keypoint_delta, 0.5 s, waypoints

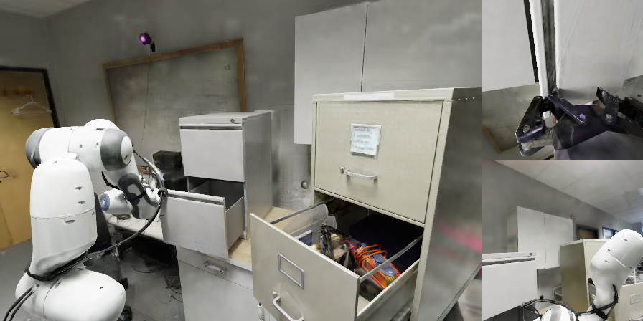R -392 498 1113, 37 44 82, -18 90 -39, 88. Camera 768, -1 25 97, 100 4 0

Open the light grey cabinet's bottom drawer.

R483524465501514499497508490
